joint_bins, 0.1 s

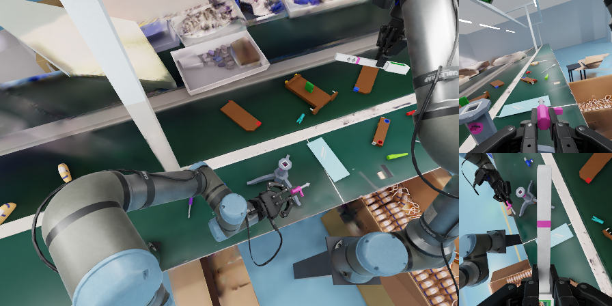R joints -83 -110 -45 -137 102 -81, 504 -399 459, -37 19 -91, 92 -4 -38, 17. L joints -141 -102 -129 -139 -79 196, 217 -177 139, 45 -88 -15, -88 -40 -24, 18. Camera -80 39 1008, 46 1 -89, -1 -100 -2

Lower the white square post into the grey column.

132 126 127 125 128 136 0 128 128 128 128 128 128 1
